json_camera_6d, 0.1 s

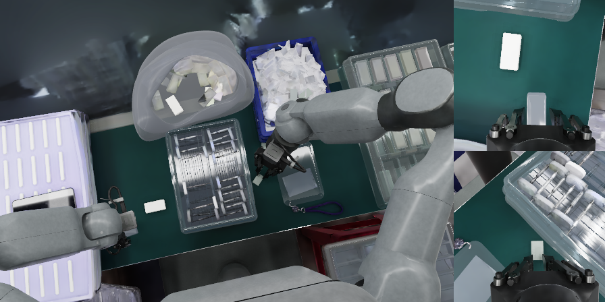R 102 73 1229, -19 47 86, -84 -53 11, 18. L -289 232 1186, 0 20 98, 32 93 -19, 44. Camera 1231, 0 -20 -98
{"right": {"position": [0.102, 0.073, 1.229], "rotation": [-0.505, 0.706, -0.497, -0.843, -0.527, 0.107], "gripper": 0.018}, "left": {"position": [-0.289, 0.232, 1.186], "rotation": [0.946, -0.316, 0.068, 0.323, 0.927, -0.192], "gripper": 0.044}}

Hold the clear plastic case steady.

{"right": {"position": [0.101, 0.073, 1.229], "rotation": [-0.504, 0.707, -0.495, -0.844, -0.526, 0.108], "gripper": 0.010}, "left": {"position": [-0.289, 0.231, 1.187], "rotation": [0.946, -0.318, 0.067, 0.325, 0.926, -0.191], "gripper": 0.045}}
